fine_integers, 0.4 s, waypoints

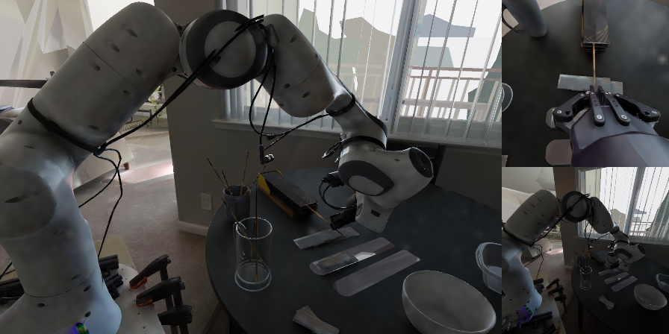R 670 -46 67, 8 59 -81, 99 -13 0, 15. Camera 52 -504 562, 51 76 -39, 83 -56 1
66952,-4619,6705,-19914,-17472,-6545,1499

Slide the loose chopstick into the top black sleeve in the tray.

66399,-8670,5610,-20459,-17989,-5723,2352
